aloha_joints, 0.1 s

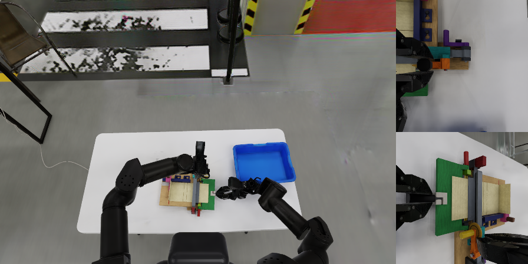R joints -35 -50 59 -87 -18 7 49, 403 -115 31, 4 70 -71, 100 -5 0, 16. L joints -88 13 -107 -73 154 23 60, 500 -11 100, 21 0 -98, -4 -100 -1, 24. Camera 55 -30 1339, 49 2 -87, 1 -100 -2
[-1.543, 0.235, -1.876, -1.280, 2.692, 0.406, 1.051, 0.23, -0.617, -0.868, 1.023, -1.524, -0.321, 0.130, 0.860, 0.15]

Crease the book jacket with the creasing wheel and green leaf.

[-1.530, 0.208, -1.854, -1.202, 2.681, 0.458, 1.044, 0.00, -0.616, -0.866, 1.025, -1.522, -0.318, 0.135, 0.857, 0.00]
